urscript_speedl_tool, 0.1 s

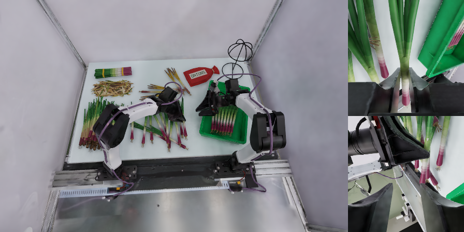R 125 808 440, -90 44 7, 43 90 -2, 43. L 42 891 434, 56 81 17, 81 -58 11, 13. Camera 963, -1 89 45, 100 1 0

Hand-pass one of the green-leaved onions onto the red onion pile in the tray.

speedl(in_tool([-0.016, 0.000, 0.060, 0.01, -0.02, 0.03]), a=5) # right
rq_move(130) # right
speedl(in_tool([0.038, 0.002, -0.012, -0.57, 0.03, -0.07]), a=5) # left
rq_move(222) # left
